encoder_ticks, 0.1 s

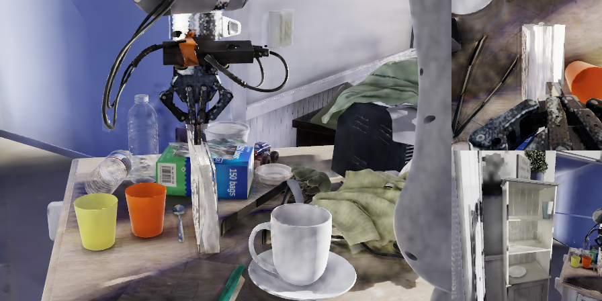R joints -17 16 -18 -107 7 121 17, 514 -340 194, -1 2 -100, 81 59 0, 2. Camera -18 543 516, 45 -83 -32, -88 -47 0
1851,2225,1845,836,2128,3425,2237,2

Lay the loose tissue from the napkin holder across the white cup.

1853,2178,1837,912,2102,3315,2255,0
